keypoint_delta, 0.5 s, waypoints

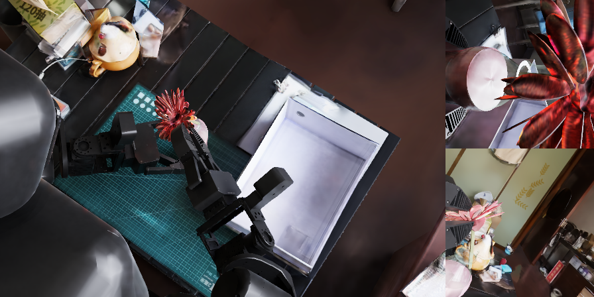R -69 888 365, -46 3 89, 50 84 23, 11. L -45 1036 404, 93 30 23, 24 0 -97, 62. Camera 1139, 0 94 35, 100 0 0

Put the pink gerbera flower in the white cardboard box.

R501491502507507502496489498 L499501499490501540510501461
